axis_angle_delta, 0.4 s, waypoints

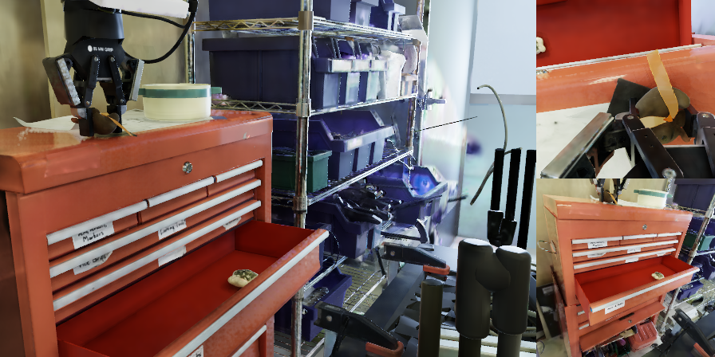R 665 207 337, 0 1 -100, 3 100 1, 39. Camera 109 651 418, 53 -82 -22, -84 -54 0

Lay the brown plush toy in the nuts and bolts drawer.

position: -5.8 -0.8 3.8; rotation: -0.32 -0.87 0.37 3.9; gripper: 0.0
